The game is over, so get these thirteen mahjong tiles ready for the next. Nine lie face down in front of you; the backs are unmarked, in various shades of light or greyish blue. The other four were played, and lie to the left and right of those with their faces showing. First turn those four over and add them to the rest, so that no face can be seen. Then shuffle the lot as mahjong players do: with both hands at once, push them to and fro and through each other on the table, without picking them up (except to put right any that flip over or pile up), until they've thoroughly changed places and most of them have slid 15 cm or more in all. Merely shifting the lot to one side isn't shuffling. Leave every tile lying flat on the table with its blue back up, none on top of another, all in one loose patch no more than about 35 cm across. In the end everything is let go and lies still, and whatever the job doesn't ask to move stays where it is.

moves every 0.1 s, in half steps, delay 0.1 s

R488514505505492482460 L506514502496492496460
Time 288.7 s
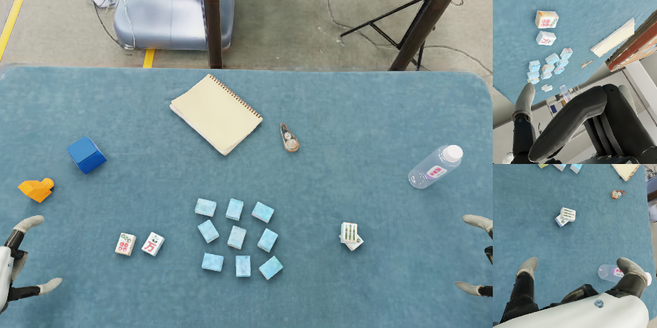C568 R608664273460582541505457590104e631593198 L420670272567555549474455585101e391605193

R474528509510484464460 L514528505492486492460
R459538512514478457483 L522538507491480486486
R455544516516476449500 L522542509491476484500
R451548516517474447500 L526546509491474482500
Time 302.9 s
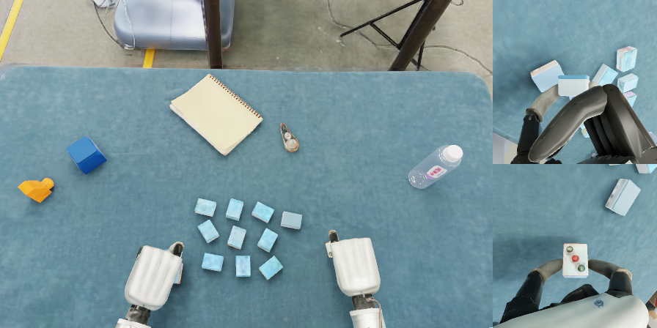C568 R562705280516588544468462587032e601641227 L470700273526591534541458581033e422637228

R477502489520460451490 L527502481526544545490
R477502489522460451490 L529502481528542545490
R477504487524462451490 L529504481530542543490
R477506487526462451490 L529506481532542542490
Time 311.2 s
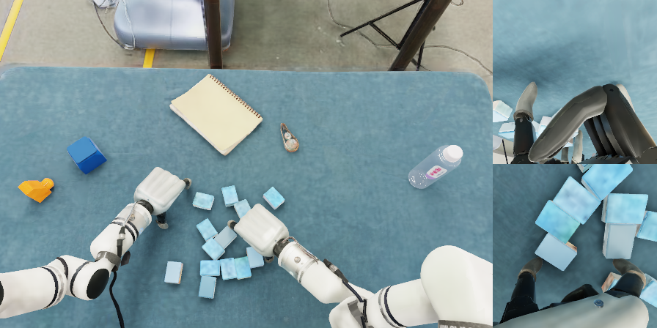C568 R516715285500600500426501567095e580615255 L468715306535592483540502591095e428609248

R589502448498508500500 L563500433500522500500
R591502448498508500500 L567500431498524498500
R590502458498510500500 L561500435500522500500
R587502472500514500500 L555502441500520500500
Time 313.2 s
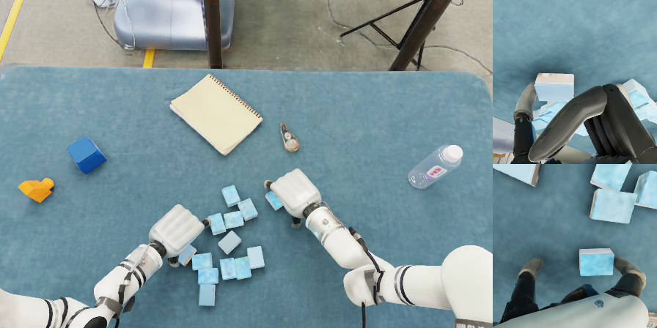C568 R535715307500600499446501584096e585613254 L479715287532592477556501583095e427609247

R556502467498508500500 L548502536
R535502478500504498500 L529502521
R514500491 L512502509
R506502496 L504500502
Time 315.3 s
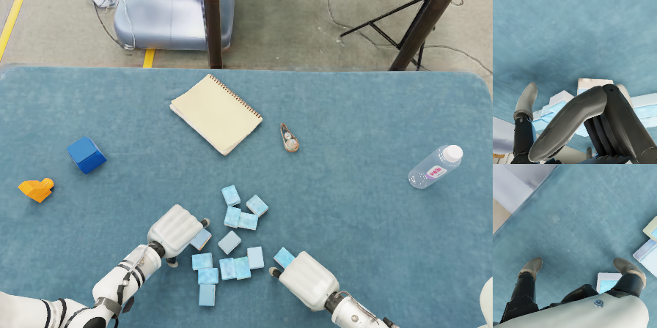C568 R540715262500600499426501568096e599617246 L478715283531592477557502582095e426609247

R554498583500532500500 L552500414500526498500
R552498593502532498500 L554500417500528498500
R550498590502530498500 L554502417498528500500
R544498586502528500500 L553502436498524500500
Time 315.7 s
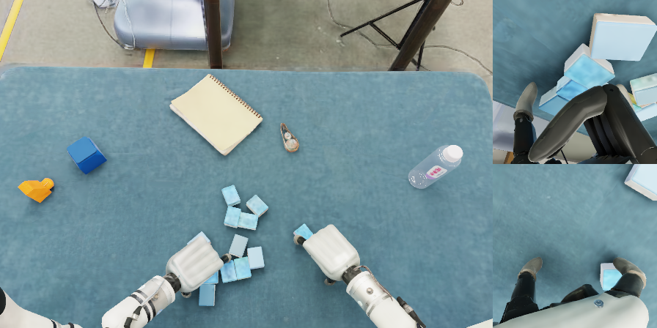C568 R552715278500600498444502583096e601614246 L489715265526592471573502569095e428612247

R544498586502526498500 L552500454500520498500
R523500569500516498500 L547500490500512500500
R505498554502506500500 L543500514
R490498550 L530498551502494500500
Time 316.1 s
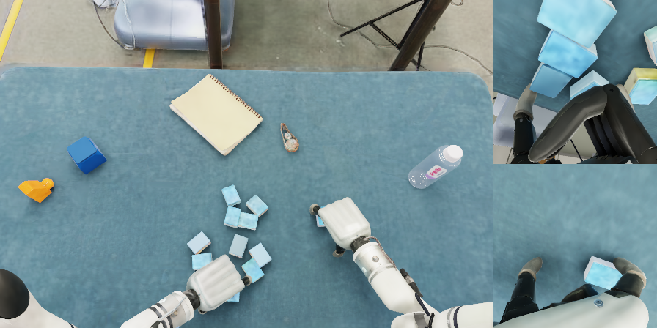C568 R559715293500600498458502591096e600612248 L499715259522592467580502560095e433614249

R481500553500502500500 L521498571502488500500
R481498559 L516498581502486500500
R485500559500504500500 L516500575500488500500
R480500547500500498500 L508500550500492500500
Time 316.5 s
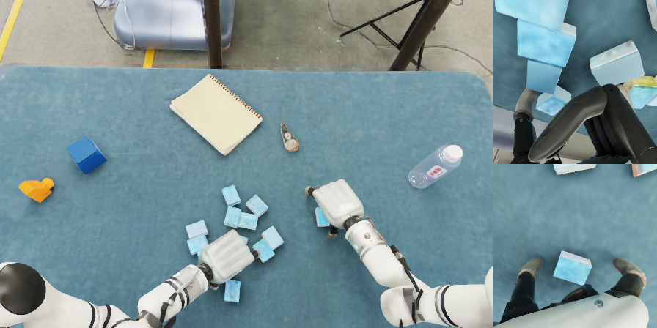C568 R556715304500600498459501591096e596612250 L504715273525592470575502566095e438612251

R465498530500494500500 L499500530
R446498503500488500500 L480502497
R431498485500482500500 L465498476
R417500474500480502500 L446500457500498500500
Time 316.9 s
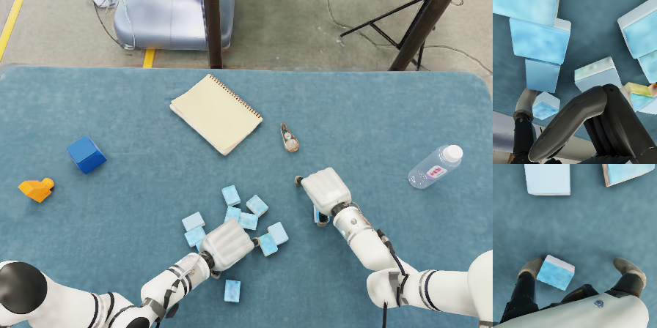C568 R548715309501600499455502589096e590612252 L503715276526592470574501568095e438612251

R415500474500478502500 L436500453
R413500474500480502500 L428502464500492502500
R415500476500480500500 L425500478500488502500
R417500476498482500500 L429498475502490500500
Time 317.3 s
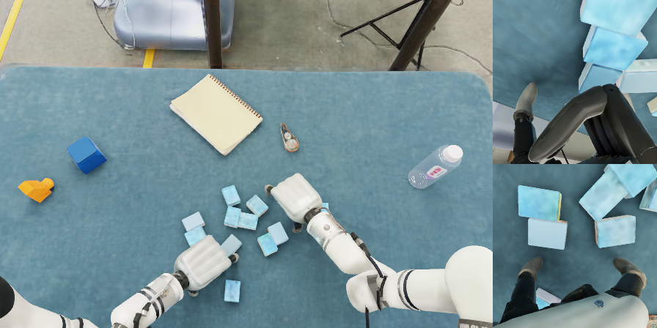C568 R532715304500600499442501582096e584613254 L490715268526592471571502570095e428612247

R421500478500482500500 L434500465
R425500472500482500500 L440500459500496500500
R432502467500484500500 L440500461500494500500
R445502469498486502500 L450500466
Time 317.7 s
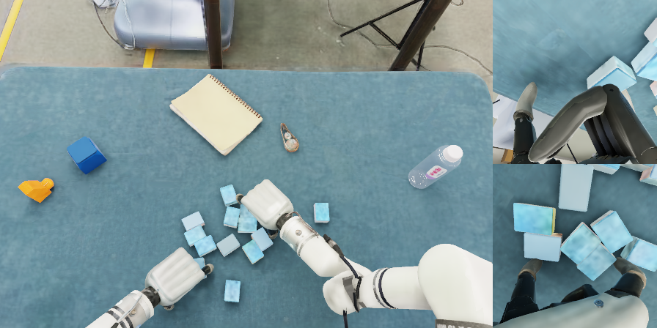C568 R517715300501600500433501574096e577614256 L477715260528592472568501573095e419613242

R457502472498488502500 L459500470
R491502486500496500500 L482498495500496500500
R514500495500502500500 L497500516
R550500504500510500500 L518498541502496500500
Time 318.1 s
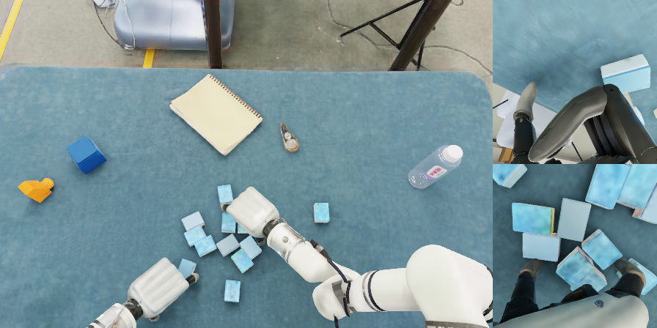C568 R511715295500600499429501570096e575615256 L471715257529592472566502575095e415613239

R573500514500516500500 L531500556502494502500
R577500520500518500500 L539498562
R571500521500516498500 L537500564500496500500
R567500521500516498500 L535500566
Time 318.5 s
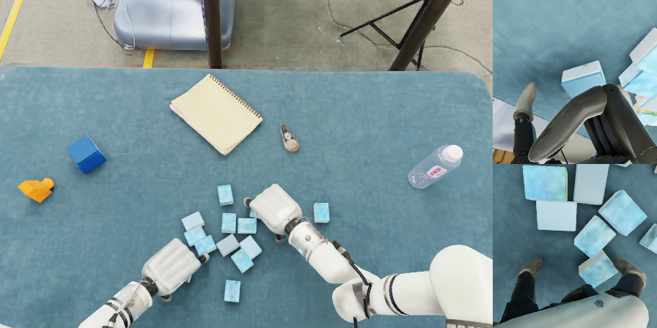C568 R524715298500600499436501577096e582614255 L477715268529592474564502577095e421611243

R567502519500516500500 L537500564500496500500
R566502511500514500500 L537500562
R564502505500514500500 L539500560
R546500494500510500500 L525500553500496500500
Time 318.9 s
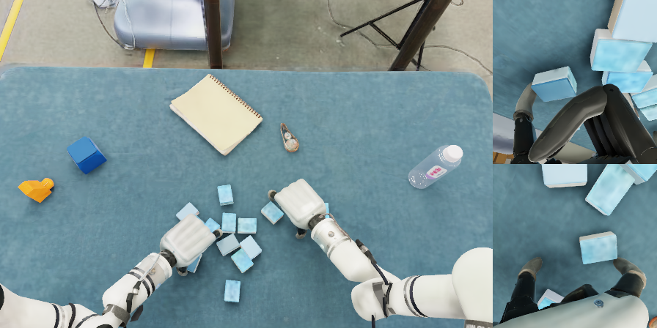C568 R537715302500600499445501584096e588613253 L485715281530592475562502579095e428610248

R531500483 L512500545
R497500472500494500500 L476500541500488500500
R474500467500488500500 L450498544500482500500
R446500457498482500500 L428500535500480500500
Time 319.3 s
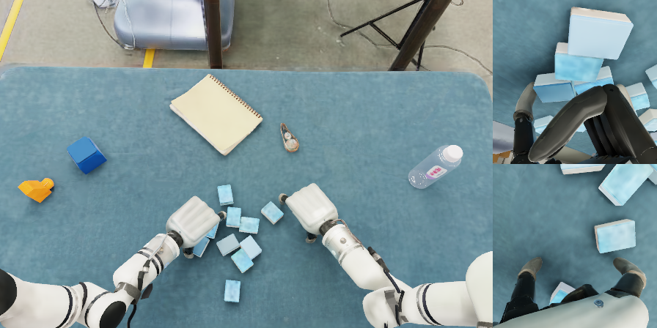C568 R541715298500600499445501584096e591613252 L484715291532592476557502582095e431610249

R430500451498478500500 L425500524502482502500
R428500450500478502500 L434502505500486502500
R436502455500480502500 L442500493500488500500
R455502468498486500500 L460500490500492500500
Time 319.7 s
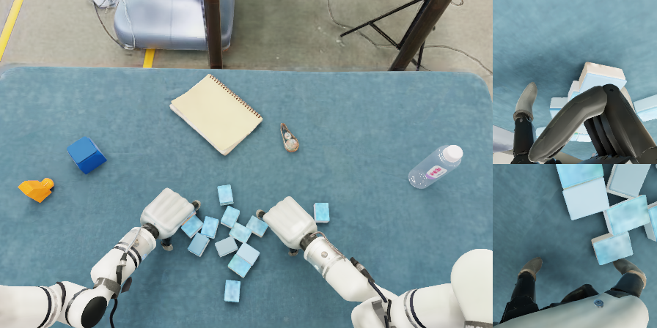C568 R528715290500600499434501575096e587614253 L471715294534592480547502588095e425609246

R469500478498492500500 L474500493
R486500491 L488500497
R492500496 L492500500
R496500498
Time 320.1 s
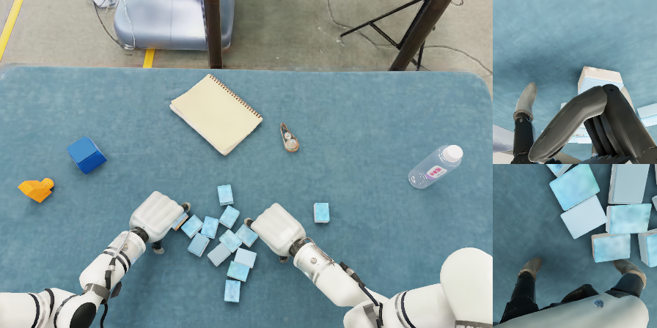C568 R524715286501600499431501572096e585615254 L467715293535592481544502590096e422609245

R496500498
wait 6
R486500489500494500500 L486500497502494500500
R473500479500490500500 L470500493502492500500
R450500462500484500500 L458502494500488500500
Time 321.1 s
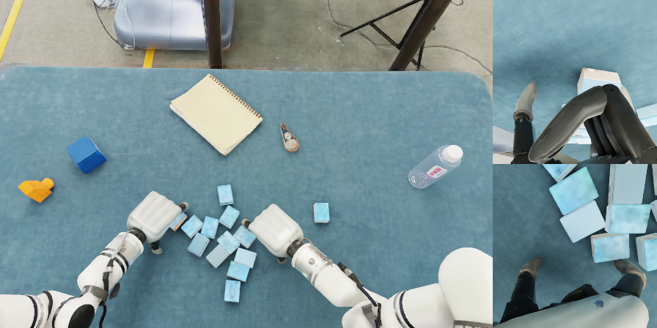C568 R522715285501600499429501570096e583615254 L465715293535592483543501590096e421609244

R436500455500480500500 L456500502500488500500
R428500454500480500500 L452500498500486500500
R430500461500482500500 L444500493500486502500
R434500467498484502500 L441500479498486500500
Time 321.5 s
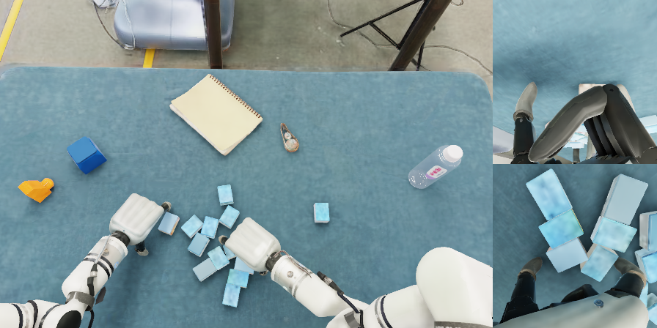C568 R509715277501600500420501560096e577616255 L455715292536592486534501594096e417609242

R439502477500486500500 L441500471500486500500
R465500484502492500500 L461502470500492500500
R483500481500494500500 L485500473
R523500479 L523498481500508500500
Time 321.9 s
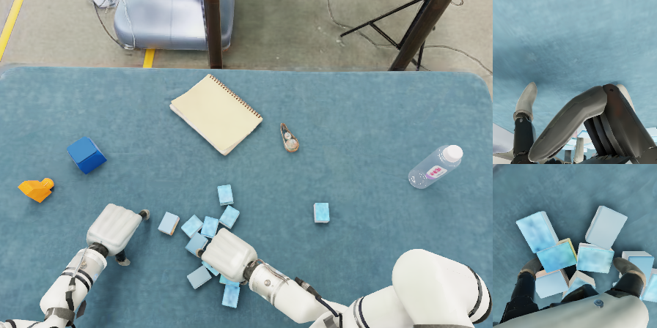C568 R499715272501600499415501553096e572617255 L445715286537592488527502596096e413608238

R551498474500502500500 L549498484500516500500
R583502476500508500500 L582498492500524498500
R595500475500508500500 L598500495500530500500
R603502485500514498500 L602500495500530500500
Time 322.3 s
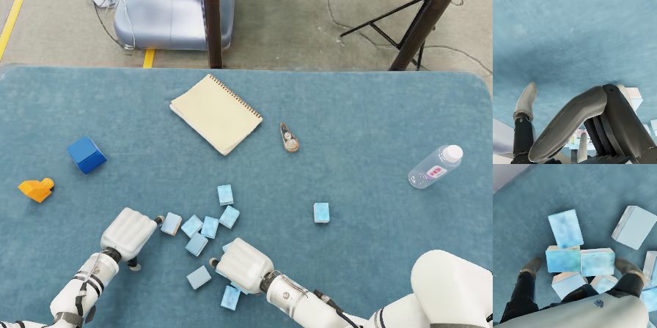C568 R509715266500600499416501554096e579618254 L456715284535592484539502592096e415609240

R600502497500516500500 L598500497500526498500
R591502526500522500500 L580500512500516498500
R585502554500528498500 L561500527500510500500
R572498576502532498500 L532500552500500500500
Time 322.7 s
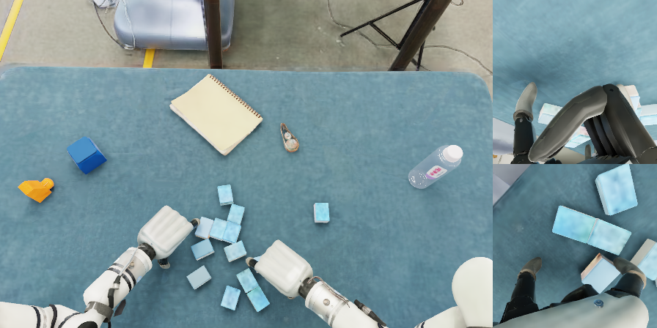C568 R528715268500600498423501564096e591617251 L473715285532592479552501585096e423610245

R568498585502532498500 L513500569500492500500
R562498587502530500500 L492498584500486500500
R564498587502530498500 L486498589498486498500
R564498587502528498500 L490500588500488500500
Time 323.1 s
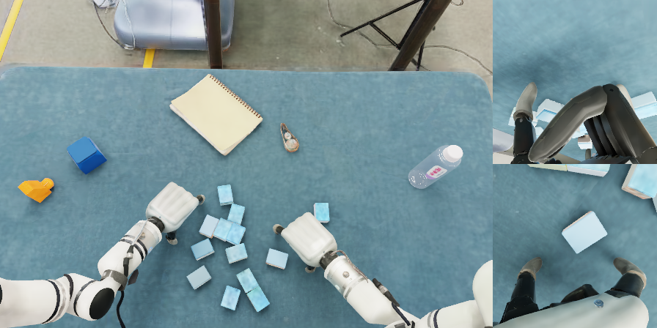C568 R541715284500600498440501580096e595614250 L474715301534592481546501589096e428610248

R562498587502526500500 L500502580500492502500
R564498587502526498500 L529504557498500500500
R564498587500526498500 L544502544
R560498587502522498500 L554502509500510500500
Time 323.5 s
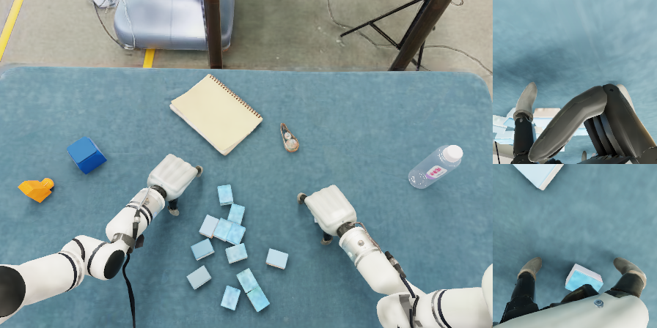C568 R553716301500600498457502590096e595612250 L474715317535592483541501591096e434612249

R558498587502520498500 L551500482500512500500
R536498574502514500500 L543500448500514500500
R515498563502508498500 L536498426500514498500
R482500541500500498500 L526500411498514498500
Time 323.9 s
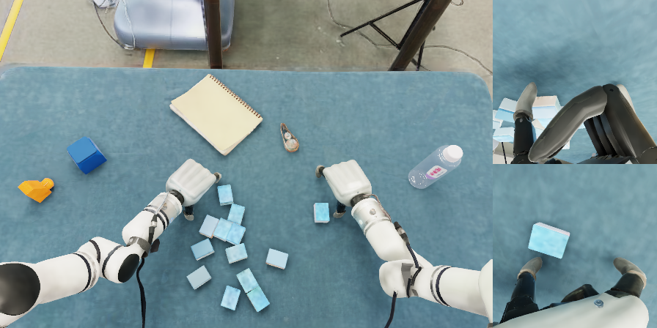C568 R562715317500600499468501595096e594613251 L484715310533592480550501587096e437612250

R459498526500492500500 L522500409500516500500
R436498503500486500500 L518500417500514500500
R426498488502482500500 L513500429500512498500
R421500480500482502500 L500500454500506500500
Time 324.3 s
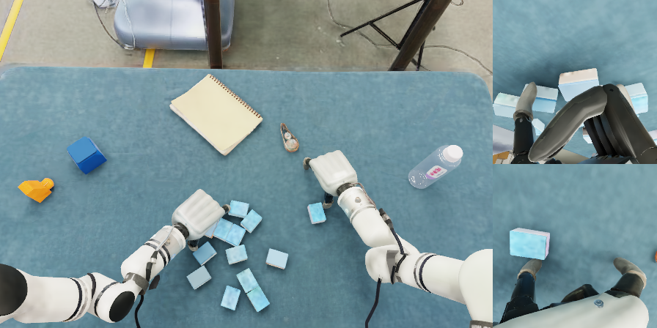C568 R553715321501600499462501592096e589614253 L489715292530592476559501581096e434610250

R429500481500484500500 L489500473
R453500482500488500500 L502498490500502500500
R475500481500492500500 L518500497500504500500
R515498479500500500500 L544500502500508500500
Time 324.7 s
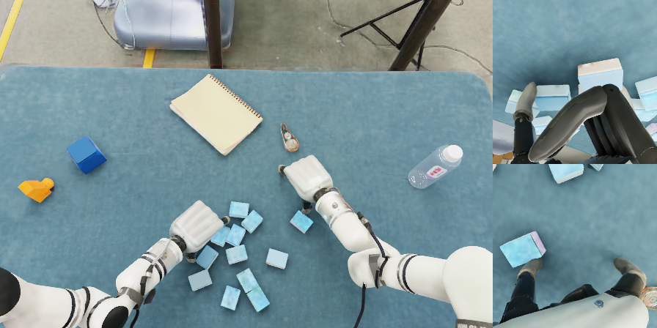C568 R540715316500600499452502588096e585614254 L488715287530592475561502579096e433610249

R543498476500506500500 L558500509500510498500
R576500468500512500500 L537498514500506498500
R588500458500516500500 L509500516500500500500
R594500452500518498500 L471500523500490500500
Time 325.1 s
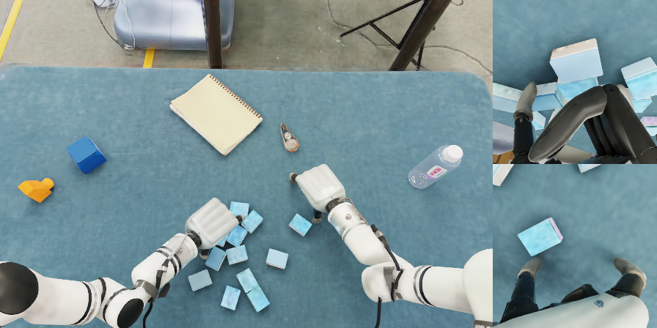C568 R549715310500600498457501590096e591613252 L495715289529592474564501577096e436611250

R594500452500518500500 L445498525500484500500
R588500456500518500500 L419498528500478500500
R582500460500518498500 L409500528500476500500
R550500460502510500500 L419502512500482500500
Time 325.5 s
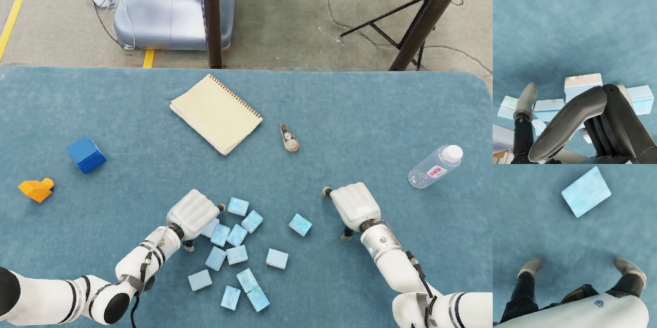C568 R567715301500600498468502595096e601612247 L483715294532592478554501584096e431610249

R526500457 L438500501500488500500
R486500453500490500500 L469500478500496500500
R460498454500482500500 L492498464500502502500
R434498455500474500500 L517500443500512500500
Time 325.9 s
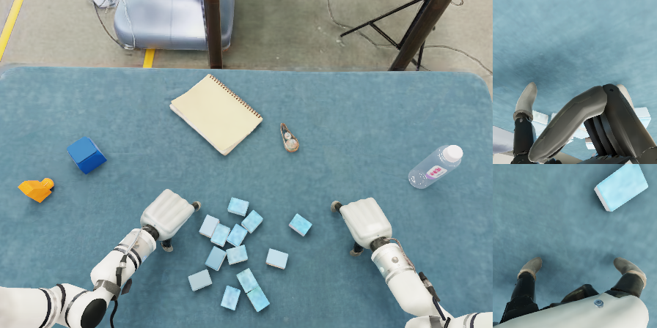C568 R569715292500600499466501594096e605613244 L473715293533592480549501587096e425609246

R422500454500470500500 L527498433500516498500
R418500458500470500500 L522500427500516500500
R424502460500474500500 L511502430500514500500
R442500467500480500500 L513502445498512500500
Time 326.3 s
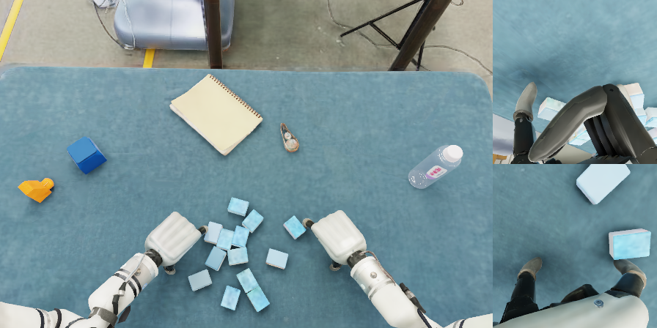C568 R553715283501600499447501585097e602614245 L476715279531592477557501582096e423610245

R459500474500484500500 L520502455498512500500
R484500489500494500500 L533500476500512498500
R498500496 L541502486500512498500
R496500498500498500500 L526500495500508500500
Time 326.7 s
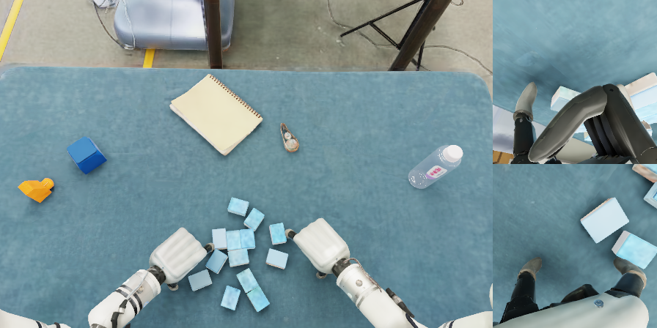C568 R546715279500600499440501580097e600615247 L480715272529592474564501577096e423611245

R488500497 L510498496
R492500498
hold
hold
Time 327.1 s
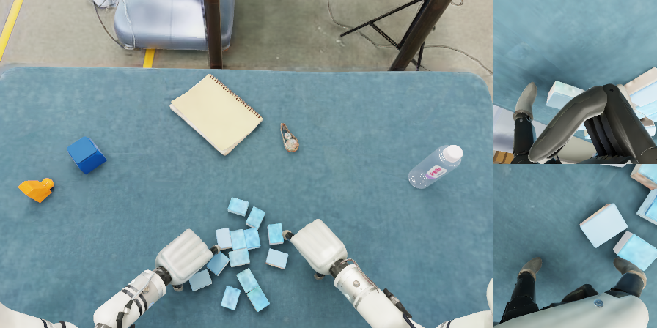C568 R544715278501600499439501579097e599615247 L482715271528592474565501576096e424611245

hold
R502474502 L498468502500496500500
R502450502 L494436502
R508426506502504500500 L467410514502482498500
R516416505500508500500 L441400517502470500500
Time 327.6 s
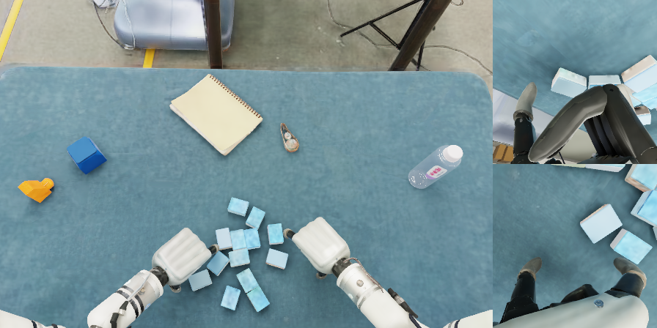C568 R545709278501600499439502580097e600609248 L481707271529592474563502578096e422604245

R530420509500512502500 L415422522502466500500
R539428512502514500500 L403446525502468500500
R551452512500514498500 L405474519500478502500
R551470512500510500500 L417488516500488502500
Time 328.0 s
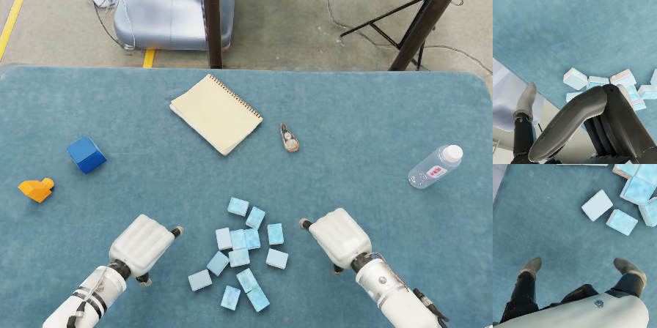C568 R551694280500600499446501584097e604596247 L465692275535592481545501589096e415590241

R536490506 L452498508
R516500501 L482500503
hold
hold
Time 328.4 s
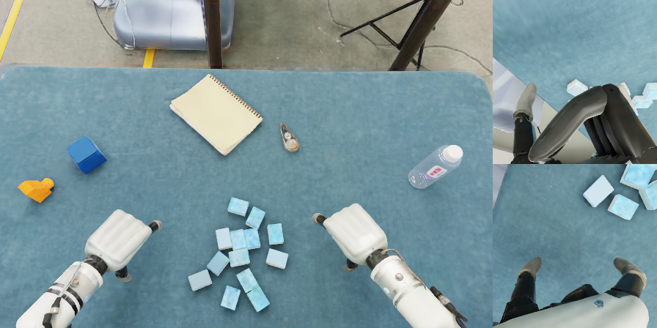C568 R556691281500600499449501586097e607592245 L456692276535592482542502591096e411587237

hold
hold
hold
hold
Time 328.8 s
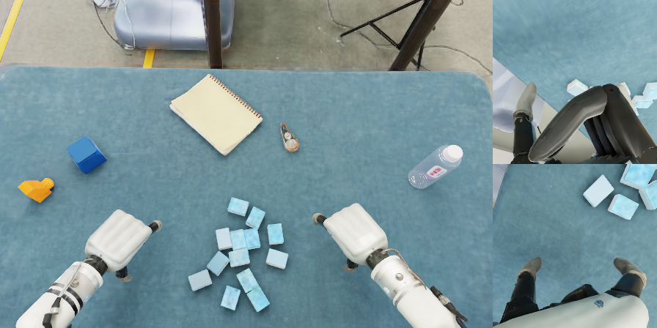C568 R556691281500600499449501586097e607592245 L456692276535592482542502591096e411587237

hold
hold
hold
hold
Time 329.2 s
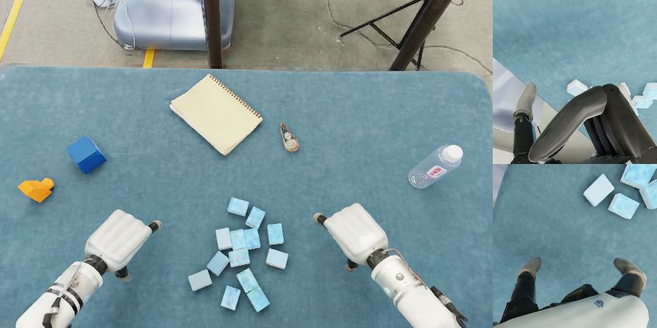C568 R556691281500600499449501586097e607592245 L456692276535592482542502591096e411587237

hold
hold
hold
hold
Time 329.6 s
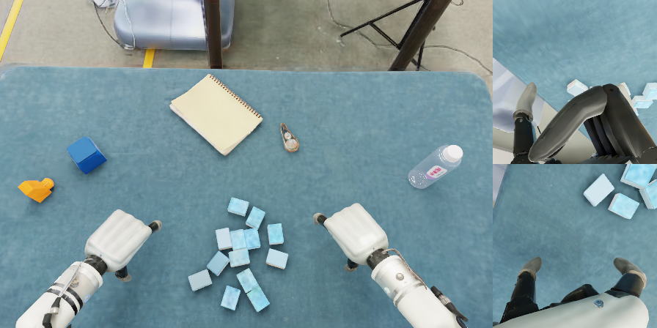C568 R556691281500600499449501586097e607592245 L456692276535592482542502591096e411587237

done
